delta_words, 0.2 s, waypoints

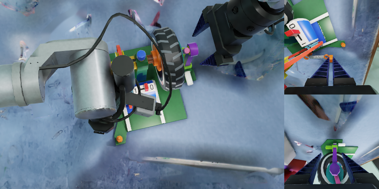R 162 761 330, -32 95 -1, 22 6 -97, 74. L -61 791 170, 7 100 -1, -13 0 -99, 12. Camera 858, 2 96 27, 100 -3 0

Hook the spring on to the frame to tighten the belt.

R right 0 tipaway 0 open 1 L left 2 down 15 tipaway 1 tipright 1 close 12
